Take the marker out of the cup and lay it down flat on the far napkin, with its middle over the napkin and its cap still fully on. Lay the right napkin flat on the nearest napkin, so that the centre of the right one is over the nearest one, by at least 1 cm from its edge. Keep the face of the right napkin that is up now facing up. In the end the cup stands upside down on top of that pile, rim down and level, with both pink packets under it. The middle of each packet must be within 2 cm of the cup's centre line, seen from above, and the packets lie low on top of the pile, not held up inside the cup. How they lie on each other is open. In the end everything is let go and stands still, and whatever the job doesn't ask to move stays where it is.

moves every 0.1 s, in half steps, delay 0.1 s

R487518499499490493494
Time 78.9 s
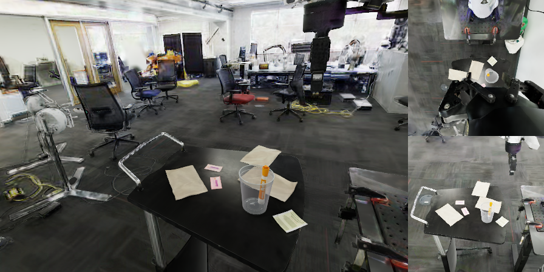C524 R567528374508600502456505410084e671444326

R476536496499480484494
R453568496499460470485
R432590497499444459490
R414606502498432451481
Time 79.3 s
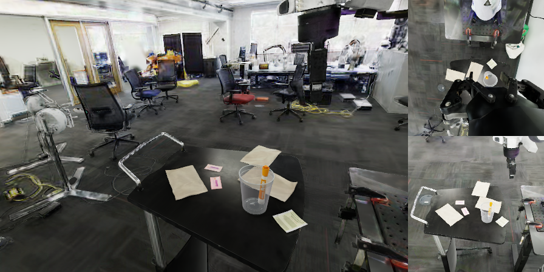C524 R565534372515599502467507406072e664442329

R401614503497428446489
R397618504497426443479
R397618504496426442489
R400614504496426442479
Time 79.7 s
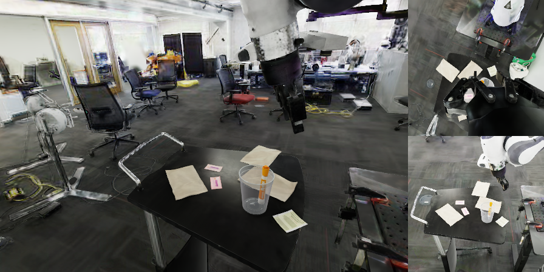C524 R554551371536593511503511401052e638440338

R402608504496428442489
R415586506497442452485
R429566506497456460495
R452532509497474475500
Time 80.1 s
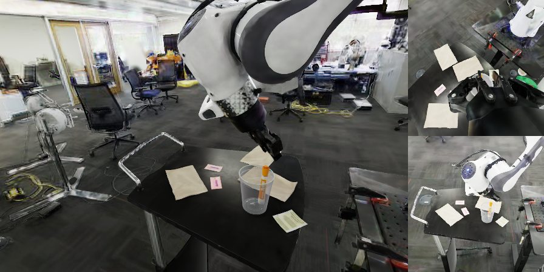C524 R543568370552582525538504408033e611448344

R469506511499484484500
R482490513500492492500
R490482510501494496500
R494482508
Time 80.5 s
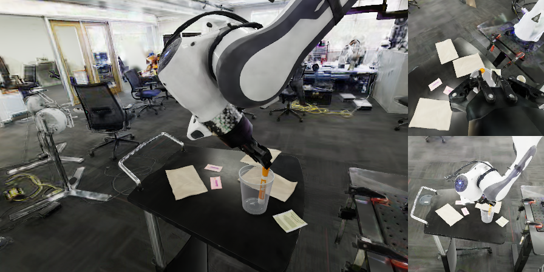C524 R539572370556578528545500411031e601453346

R496486507
R497488506
R499494501
hold
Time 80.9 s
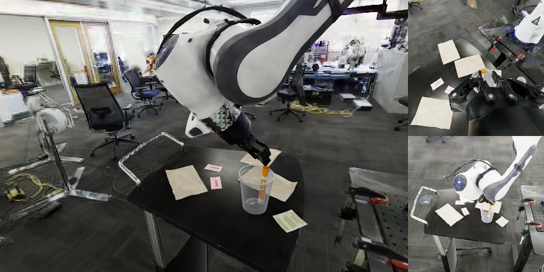C524 R538570371556577529546500411031e601453346

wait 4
R513518507
R524534513
R534546517
R537554520
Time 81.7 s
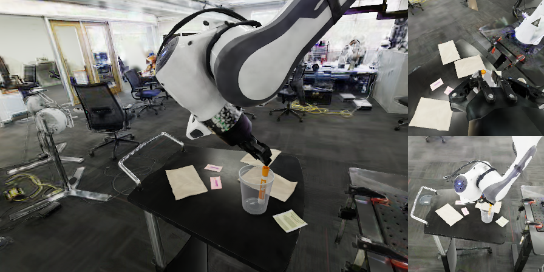C524 R539572371557576530547499412031e601454346

R531550517
R523542514
R514528508500502506500
R508518506500502506500
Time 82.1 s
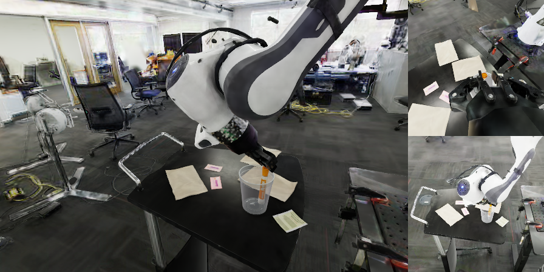C524 R543578373558576530548498412031e600454346

R504512504500504506500
R501510504500504506500
R501510504500504506481
R501510504500504506481
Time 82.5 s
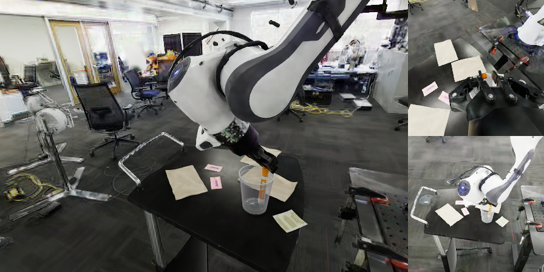C524 R544578373558576530548498412030e600454347

R504510504500504506471
R504508501501504504481
R503482497501502504482
R500458494500502503482
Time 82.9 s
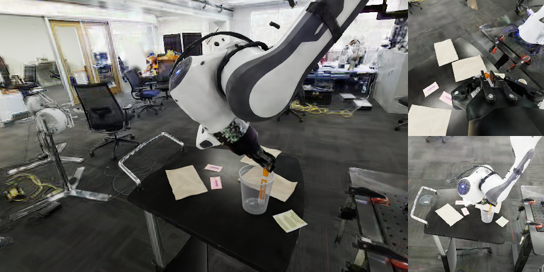C524 R544579374557576530547499412018e601454347

R496410493500500503482
R491366492
R491334486
R489318480
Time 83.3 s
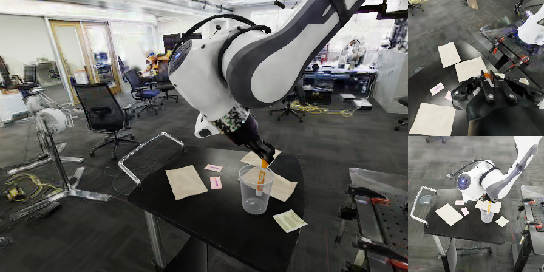C524 R542570375556577531546502411018e605451346

R490346476494500497490
R493380476493498496490
R499428479492498494490
R500462480491498492490
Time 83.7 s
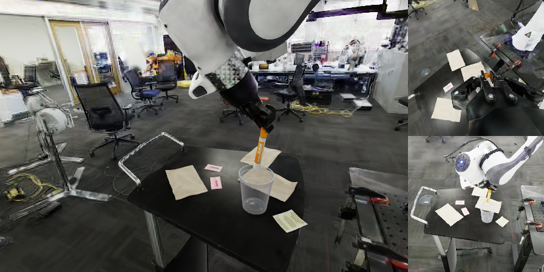C524 R541549375554578532546504411018e612447343

R501480482491498492490
R501484482491498492490
R500486480493500493490
R500486480493500493490
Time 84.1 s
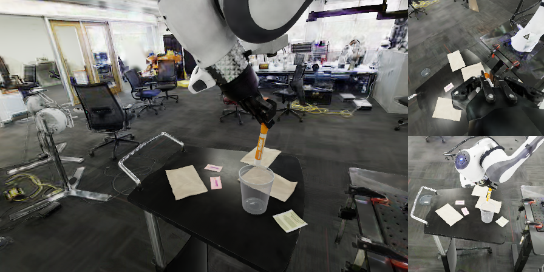C524 R541547375555578532546504411018e613447343

R496488484494500494490
R496492490496498496490
R496496496
hold
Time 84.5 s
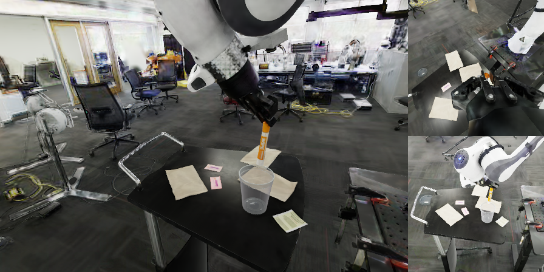C524 R541545372556577530547500412018e612447343

hold
hold
hold
hold
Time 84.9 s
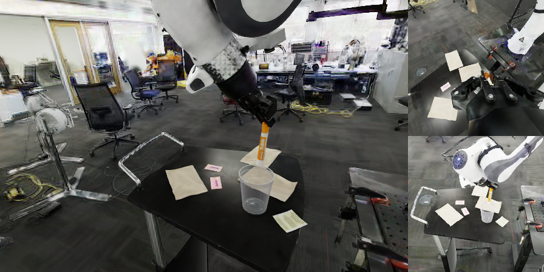C524 R541546372557577530547499412018e612447343

hold
R486498506509514508490
R470496510517528517490
R442496516533552532490
R419500521543570545490
R401514526551584554490
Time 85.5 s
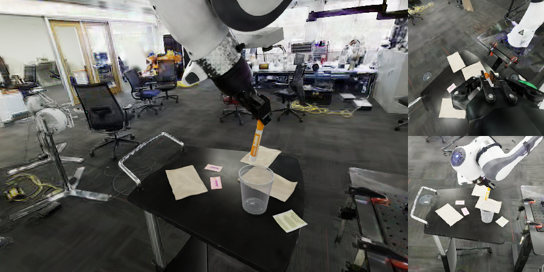C524 R537544374554579529534511407018e611448343

R393524529555590558490
R388546527557592556490
R386562527558592558490
R387584529560590556490
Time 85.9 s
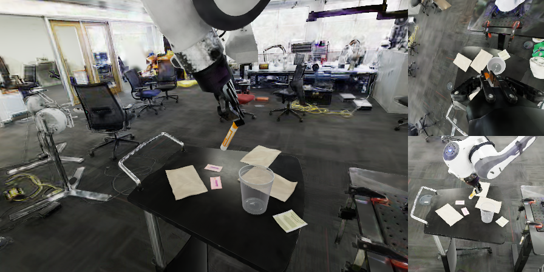C524 R523547377544585529485538409018e606451345

R390598534561590555490
R393608537561590555490
R394612538562590556490
R394612538564590555490
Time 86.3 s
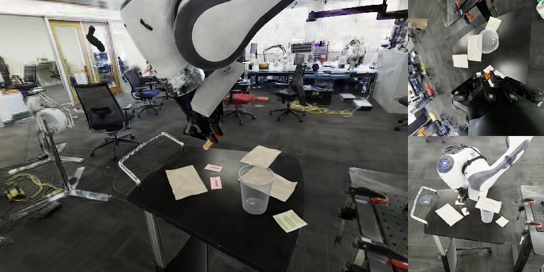C524 R508560380535587534437549440018e596458345

R394610538564590555490
R390610537564588555490
R387610537564588558490
R388608538561582555490
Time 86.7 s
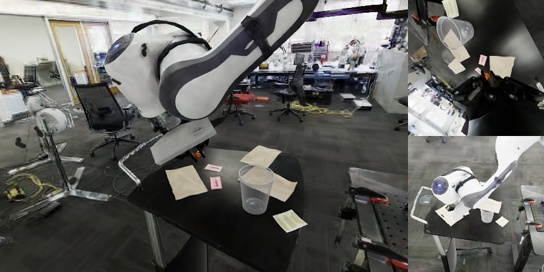C524 R495576384531584544408539490018e583470342

R391604538558578552490
R400598538552566544490
R410594534545556537490
R434586524531538525490
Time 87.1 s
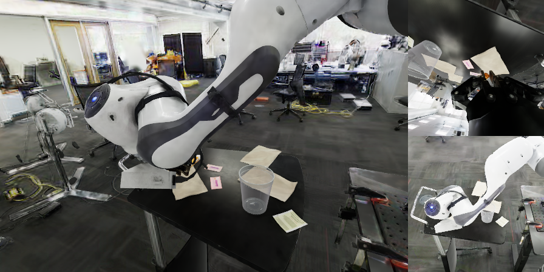C524 R483591388530579553407513533018e572489339

R455578514520524517490
R472562509513514510490
R483546506508508506490
R487524504504506504490
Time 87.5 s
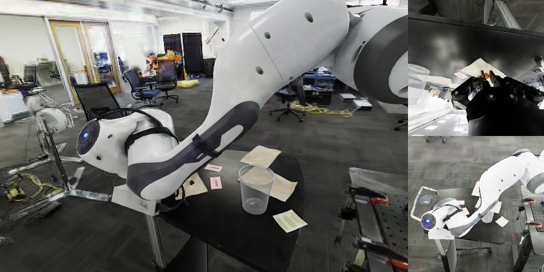C524 R477603390531576557411503545018e566505338

R492512503504504504490
R494502503503504503522
R497500503503504503522
R500500503503504503522
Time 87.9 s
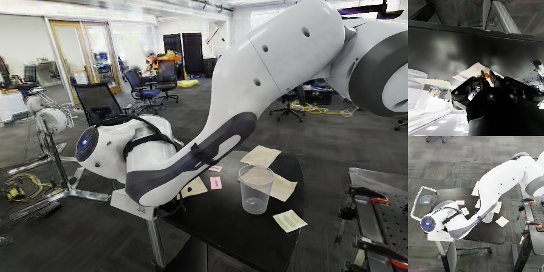C524 R476605390531576558411501545022e566509338

R501504504501504501514
R501504504501502501505
R501504501
hold
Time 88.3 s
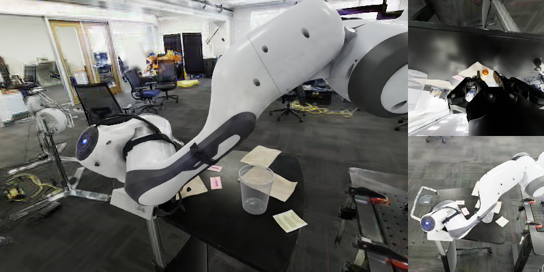C524 R476605390531576558411501547040e566509338

hold
hold
hold
R496476493
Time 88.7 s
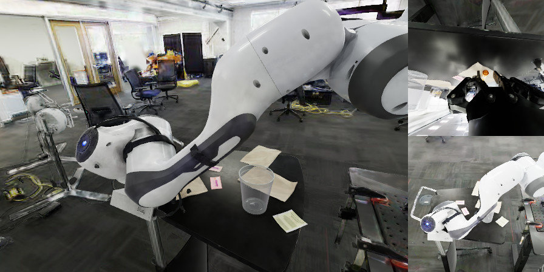C524 R476605390531575558412500547040e566509338

R491454486
R508440489496500501500
R530434496492502503500
R562448514487504504500
R589468527483504506500
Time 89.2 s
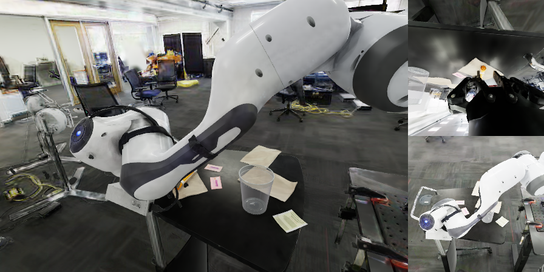C524 R474599390529576558412498547040e567505338

R613486537479504510500
R632496541475504511500
R653500542470506513500
R666498541469506514500
